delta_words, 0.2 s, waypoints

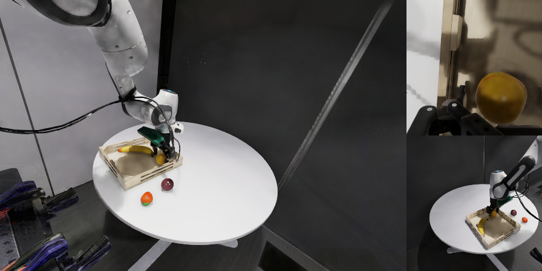R -122 496 660, -2 100 -1, -81 -1 59, 83. Camera 532, 9 44 89, 98 -20 0

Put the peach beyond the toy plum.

R right 3 down 5 away 3 tipright 1 close 39
